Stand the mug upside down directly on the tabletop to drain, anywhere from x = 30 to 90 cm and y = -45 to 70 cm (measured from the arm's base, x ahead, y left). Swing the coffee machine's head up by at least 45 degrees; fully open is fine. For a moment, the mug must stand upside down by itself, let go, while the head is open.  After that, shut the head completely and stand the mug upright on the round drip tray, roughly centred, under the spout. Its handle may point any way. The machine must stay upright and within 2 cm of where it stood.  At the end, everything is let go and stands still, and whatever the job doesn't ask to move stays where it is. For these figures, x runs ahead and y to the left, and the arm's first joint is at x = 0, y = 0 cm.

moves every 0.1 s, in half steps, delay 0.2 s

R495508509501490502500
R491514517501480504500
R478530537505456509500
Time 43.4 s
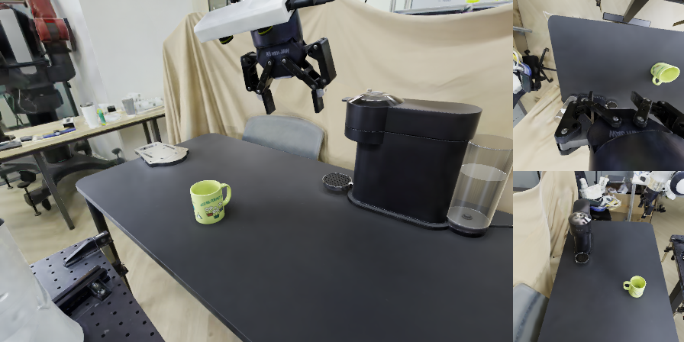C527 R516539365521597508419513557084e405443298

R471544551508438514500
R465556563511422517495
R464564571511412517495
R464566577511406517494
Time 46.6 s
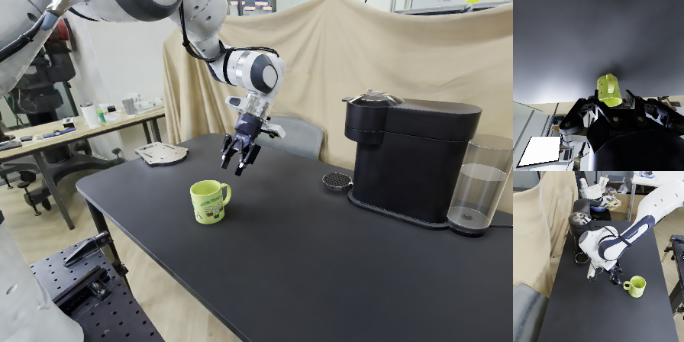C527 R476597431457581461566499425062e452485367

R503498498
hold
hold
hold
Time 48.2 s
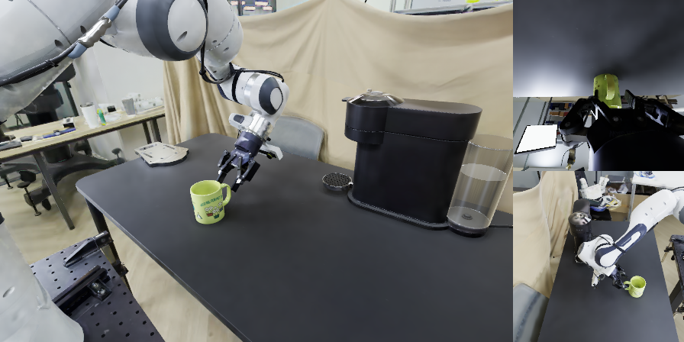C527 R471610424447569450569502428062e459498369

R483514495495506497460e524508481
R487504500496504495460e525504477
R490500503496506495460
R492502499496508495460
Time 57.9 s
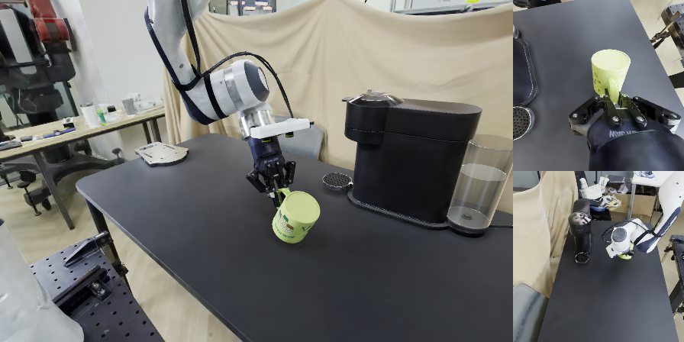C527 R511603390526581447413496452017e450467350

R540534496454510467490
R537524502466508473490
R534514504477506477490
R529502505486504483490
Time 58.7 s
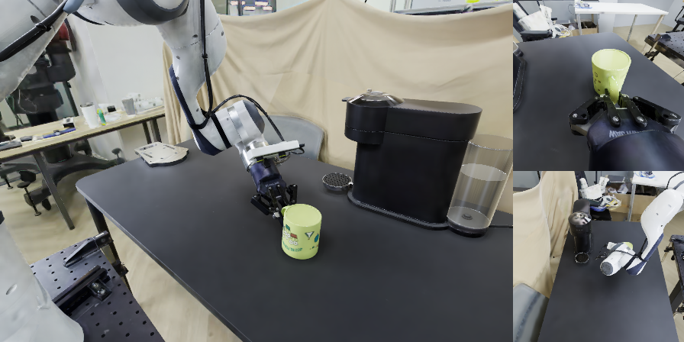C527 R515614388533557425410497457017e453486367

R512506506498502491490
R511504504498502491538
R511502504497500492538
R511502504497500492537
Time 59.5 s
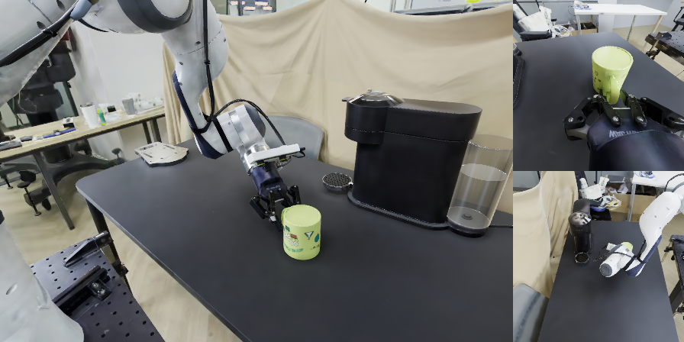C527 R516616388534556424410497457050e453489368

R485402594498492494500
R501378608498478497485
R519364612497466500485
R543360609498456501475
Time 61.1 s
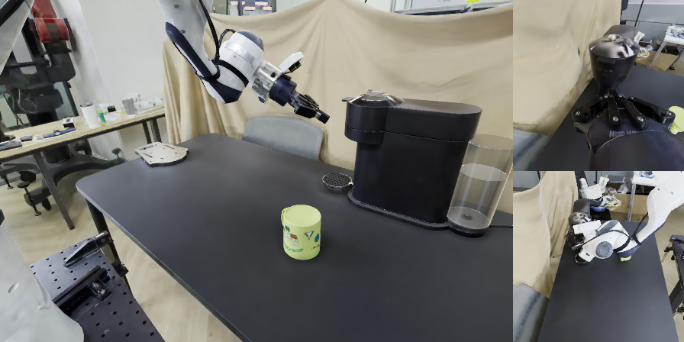C527 R551563443582553477472501404001e447476363

R511482517498486501500
R505486509498492501499
R503490508500494500499
R502490506
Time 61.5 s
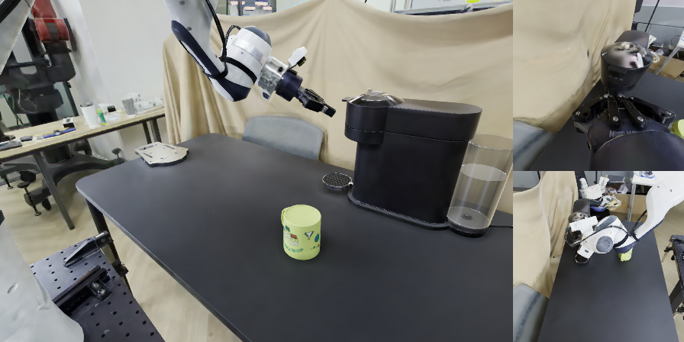C527 R554561446583553482478500402001e448476363

R502490506
R502490503
R501492502
R502494499
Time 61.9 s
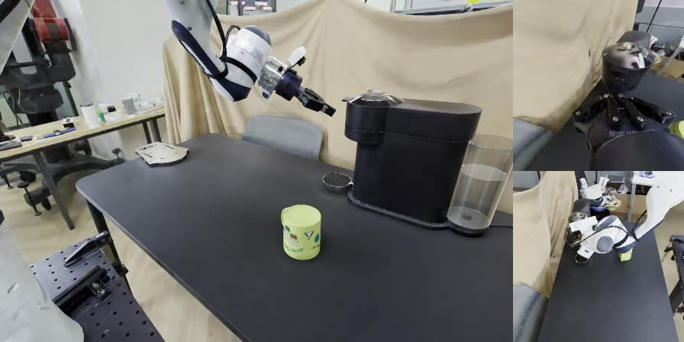C527 R554561447583553483480500402001e448476363

hold
hold
hold
R498502497
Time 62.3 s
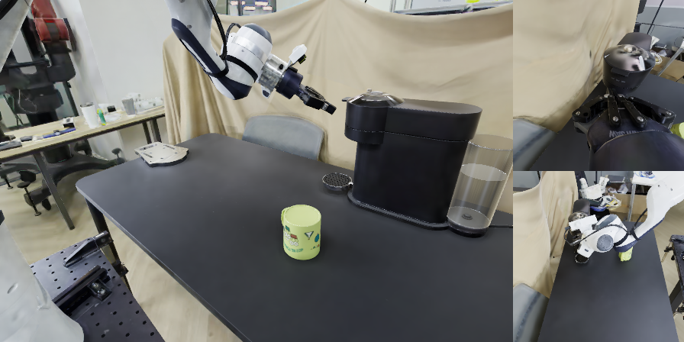C527 R555560447583553484481500402001e448475362

R498502497
R498502497
R498502497
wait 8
R518496491
R538492480
R549484474
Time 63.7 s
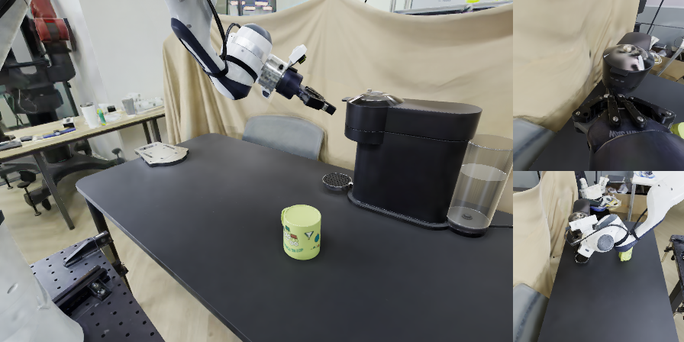C527 R555560446583553484481500402001e449475362

R551478475
R538470483
R522464493
R510450500505498509499
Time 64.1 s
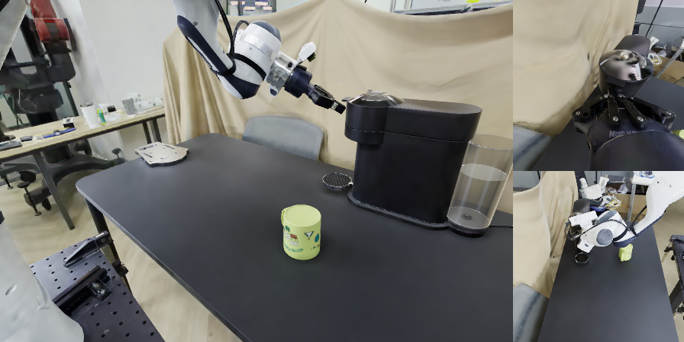C527 R561558442583553484480501402001e450474360

R509440498510500515499
R511422494516500523499
R514404492519502528499
R519394488524502530499
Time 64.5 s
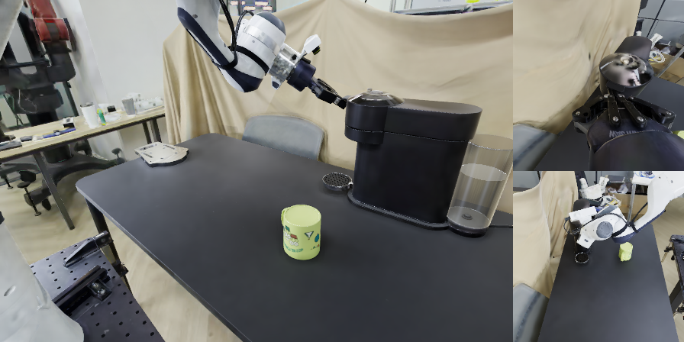C527 R561554443579560487481504402001e451472356

R523392484524502530499
R530398479524502530499
R535406477522502531499
R540414473522502531499
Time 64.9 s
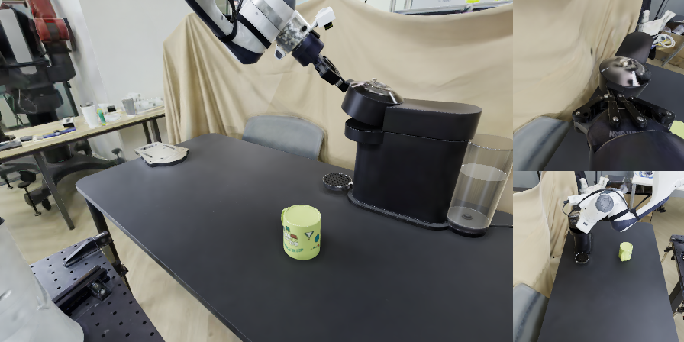C527 R561540442568573496480514403001e451467349

R543418471523500533499
R549424469523500533499
R552426466522500531499
R548438467517502528499
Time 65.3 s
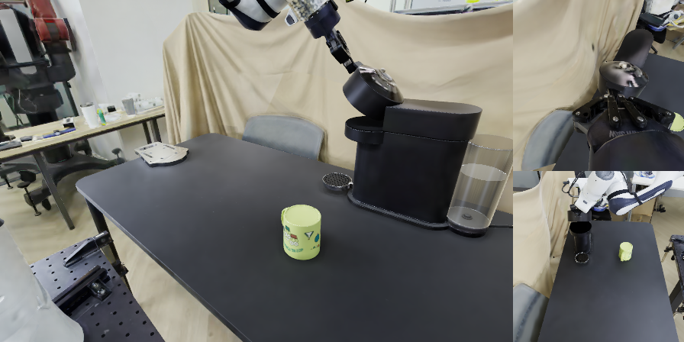C527 R565529440556583507477523405001e454464343

R543450471514502524499
R532472482509500518499
R524488491504500512499
R519500498500500510499
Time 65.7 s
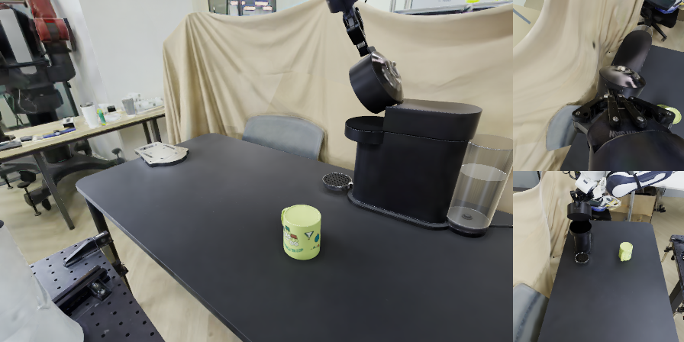C527 R569520435547587514474529408001e456464339

R516504500499500508499
R516504500501500507499
R516504500501500507499
R516504500
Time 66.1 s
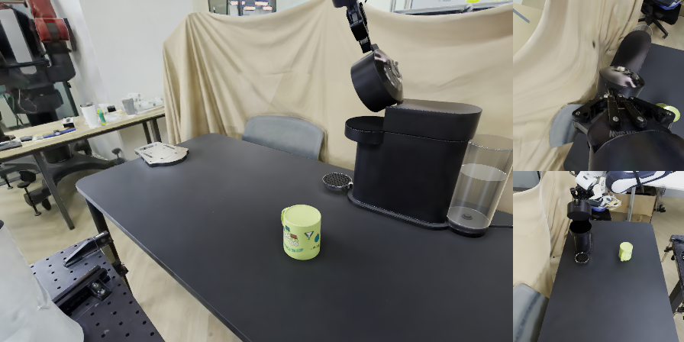C527 R570520435545588515473529408001e457464339

R516500500
R511496501
R510496500
R509496498
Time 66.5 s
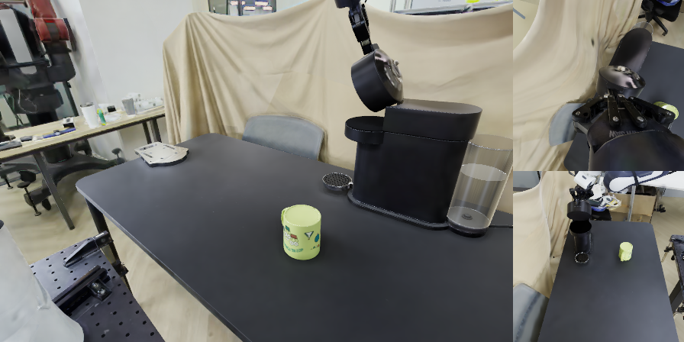C527 R571521435543589514473528408001e458466340

R509496498
R508496497
R508496497
R505498496
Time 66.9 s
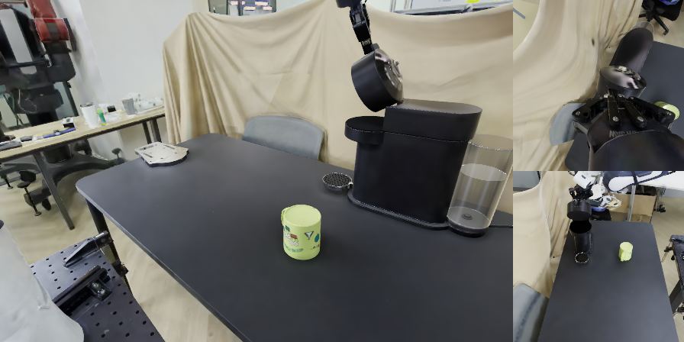C527 R571521436543589515473528408001e459466340

R505498496
R503498495
R489482506498500497499
R475466517495500494499
R493448501495500494499
R509434485496500495499
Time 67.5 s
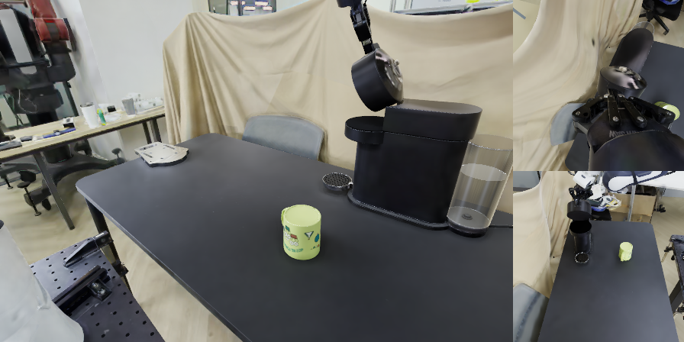C527 R571520436543589515473528408001e459466340

R533448464
R554464445
R534510463496500495499
R500550497494500492499
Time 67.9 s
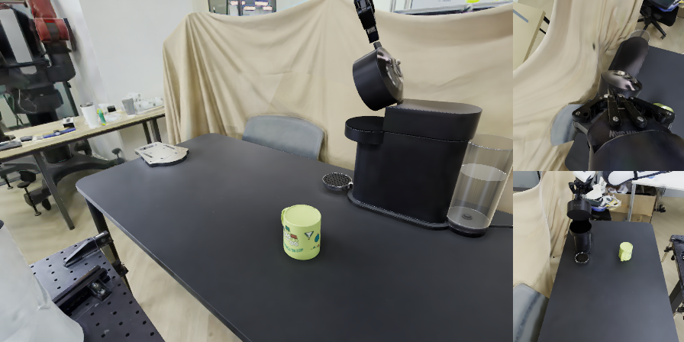C527 R576512431545588513473528408001e460467340

R455574543485498481499
R426580568478498469499
R413586574471500457499
R407590566469500451499
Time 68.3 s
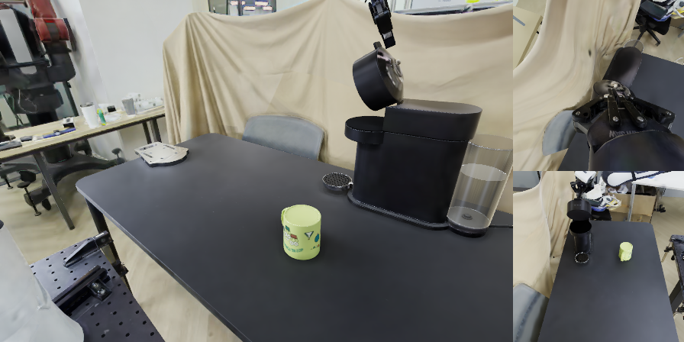C527 R579520429550586507475522406001e460467341

R415590547470500452499
R427588530473500455499
R444574516480500462499
R457566511485500468499
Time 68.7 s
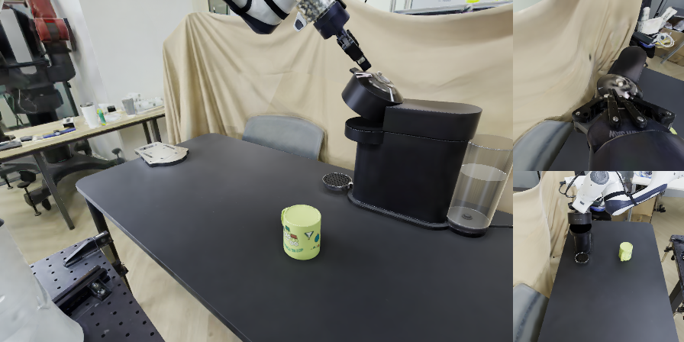C527 R570534438569571492480508402001e455468348

R467554506491500476499
R472546504494502482499
R474540503496502485499
R476536501496502485499
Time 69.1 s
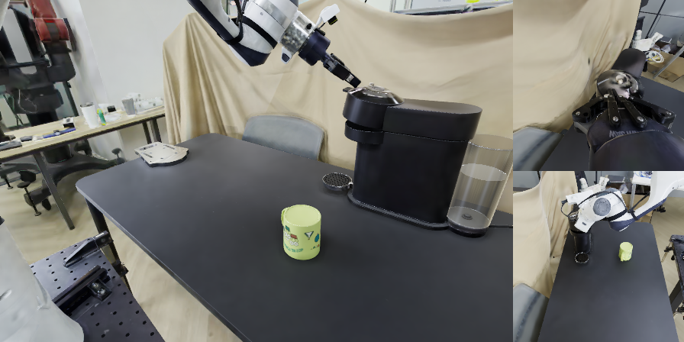C527 R567542440578561486482502402001e452470353

R476536501497502487499
R474536500497502487499
R474528500500502490499
R474524500502502493499
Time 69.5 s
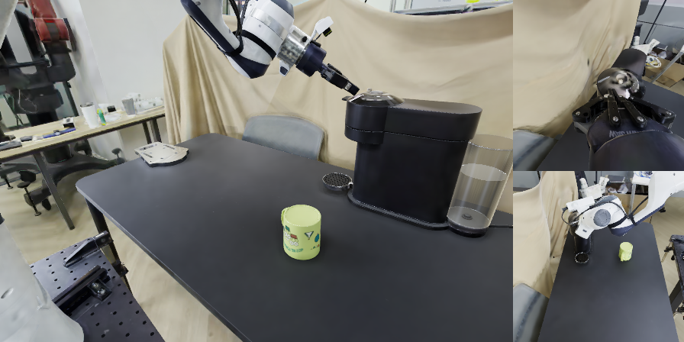C527 R567546440582556484482499402001e452471355

R476524499
R476524499
R476524499
R476524499
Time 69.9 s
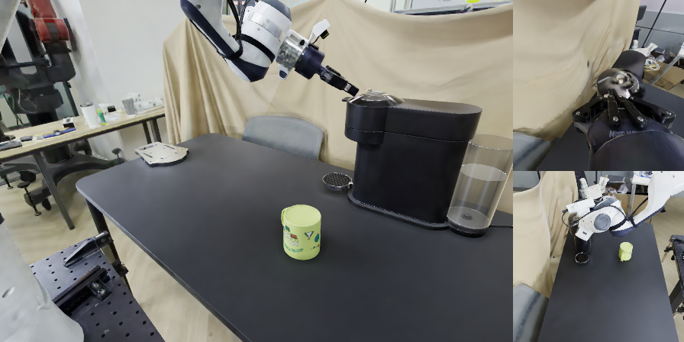C527 R567546440583554484482498402001e451472357

R476524499
R476524499
R457508506
R436494512
R396492510504510499514
R360488506506518501505
R337520478510536503517
R331552450511548504509
R339582425511556504525
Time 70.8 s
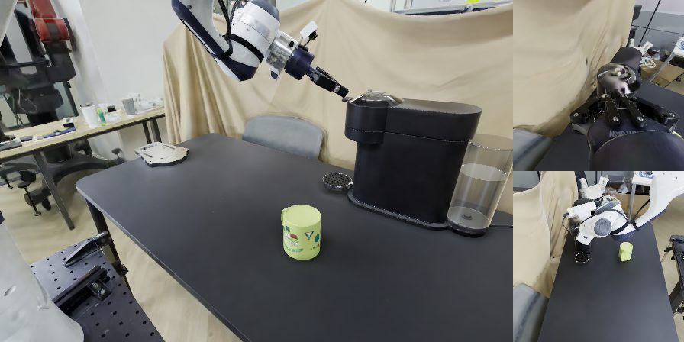C527 R555547441581554477474497403008e447471358

R351600411511560504516
R366606404511560501522
R379612402511558501517
R392616399510556500515
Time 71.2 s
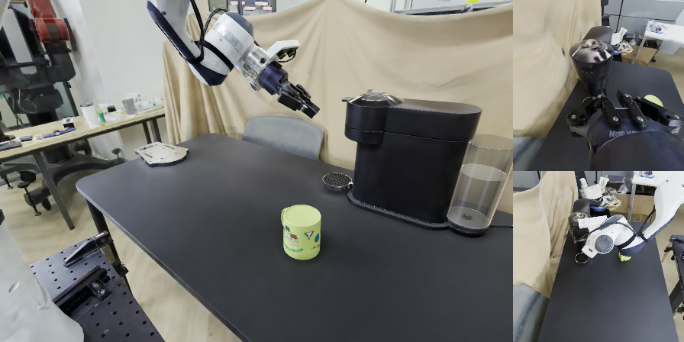C527 R535561430568559456447498415034e443471361

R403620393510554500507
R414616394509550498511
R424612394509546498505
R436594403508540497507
